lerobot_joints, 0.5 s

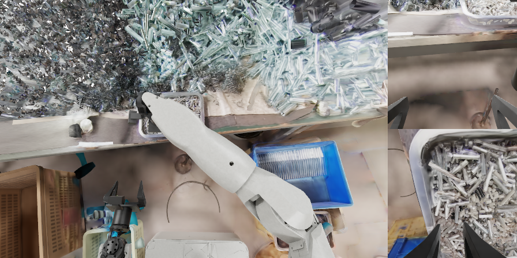R joints -64 -5 71 61 32 -51 91, 658 133 59, 1 0 -100, 100 1 1, 25. L joints -32 4 4 -126 4 26 0, 442 254 8, 93 1 -36, 1 -100 -1, 89. Camera 432 4 792, 28 2 -96, 2 -100 -1
{"right_j1.pos": -64.5, "right_j2.pos": -4.5, "right_j3.pos": 71.1, "right_j4.pos": 60.9, "right_j5.pos": 31.9, "right_j6.pos": -51.1, "right_j7.pos": 91.0, "right_grip.pos": 27, "left_j1.pos": -31.7, "left_j2.pos": 4.0, "left_j3.pos": 3.6, "left_j4.pos": -126.2, "left_j5.pos": 4.5, "left_j6.pos": 25.7, "left_j7.pos": 0.2, "left_grip.pos": 99}

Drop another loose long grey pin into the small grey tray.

{"right_j1.pos": -63.7, "right_j2.pos": -3.9, "right_j3.pos": 70.8, "right_j4.pos": 59.0, "right_j5.pos": 31.7, "right_j6.pos": -50.2, "right_j7.pos": 89.7, "right_grip.pos": 29, "left_j1.pos": -31.7, "left_j2.pos": 4.0, "left_j3.pos": 3.6, "left_j4.pos": -126.2, "left_j5.pos": 4.5, "left_j6.pos": 25.7, "left_j7.pos": 0.2, "left_grip.pos": 99}
